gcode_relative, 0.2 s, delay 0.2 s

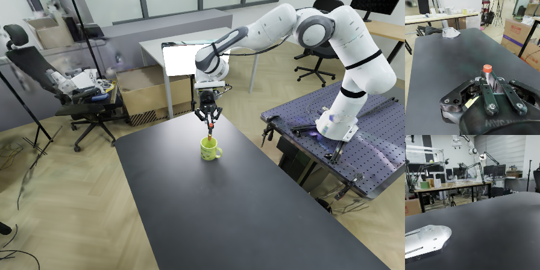R 609 -250 224, 37 84 -41, 91 -41 -2, 16. Camera 979 299 796, -37 -62 -69, -86 51 0

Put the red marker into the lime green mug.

G91 G1 X-0.6 Y-2.6 Z-21.0 A0.0 B0.0 C0.0 S0.0
